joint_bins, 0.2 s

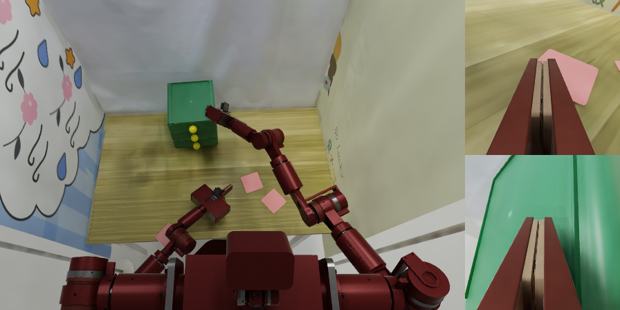R joints 156 -114 -98 -28 27 34 25, 653 127 232, 67 62 -41, 11 -63 -77, 0. L joints 90 93 -49 -89 -14 18 7, 391 49 66, 66 -70 -28, -68 -71 17, 0. Camera -1 53 1313, 40 -1 -92, 0 -100 1

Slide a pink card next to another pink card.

128 128 128 128 128 128 128 0 127 128 128 128 128 128 128 0
